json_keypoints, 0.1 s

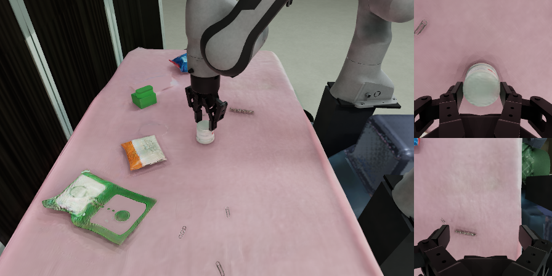R 336 -246 308, 1 -1 -100, -100 2 -1, 85. L 523 45 66, 0 0 -100, -76 66 0, 46. Camera 481 653 507, 5 -77 -64, -100 -6 0
{"right": {"points": [334.5, -244.7, 427.8, 388.2, -247.6, 308.3, 283.2, -245.3, 307.2]}, "left": {"points": [522.8, 44.8, 186.2, 498.0, 66.3, 66.2, 547.9, 23.0, 66.3]}}

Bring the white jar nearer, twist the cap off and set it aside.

{"right": {"points": [364.3, -222.7, 403.1, 397.5, -235.1, 277.0, 295.9, -212.8, 291.9]}, "left": {"points": [518.7, 45.9, 206.0, 508.5, 54.4, 86.0, 528.2, 37.4, 85.9]}}
